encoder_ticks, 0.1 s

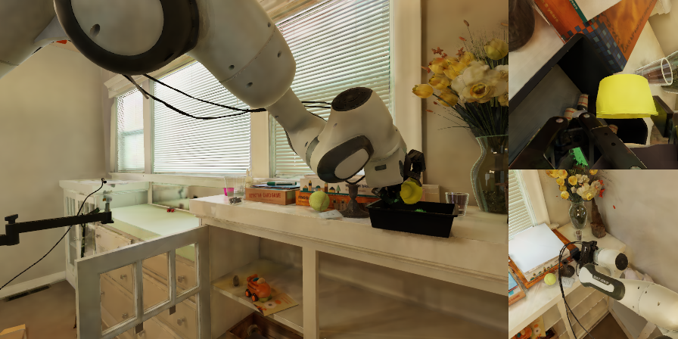R joints -34 51 29 -79 9 179 83, 890 -203 78, 82 2 -57, 52 -47 72, 56. Camera 197 -453 164, 62 78 -3, 78 -62 -2
1662,2624,2381,1145,2154,4086,2995,56

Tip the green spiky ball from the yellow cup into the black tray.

1607,2635,2425,1135,1956,4083,2726,16
